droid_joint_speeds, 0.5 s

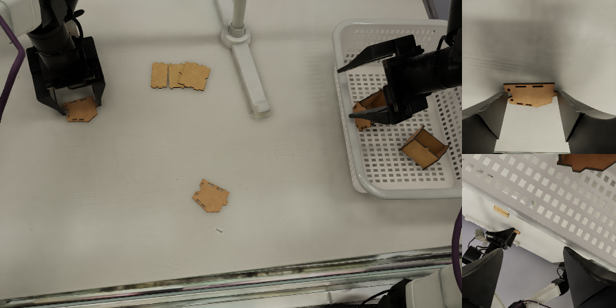R joints -10 101 78 -53 -29 60, 365 -259 138, 28 45 -85, -85 -30 -44, 73. L joints -10 131 103 -61 0 -28, 402 220 13, 1 0 -100, 31 -95 0, 60. Camera 21 5 719, 37 -9 -93, -2 -100 9

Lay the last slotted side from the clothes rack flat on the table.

[0.15, -0.36, -0.66, 0.79, -0.34, 0.36, 0.14, 0.00, -0.10, 0.09, -0.10, 0.08, 0.02, 0.43]
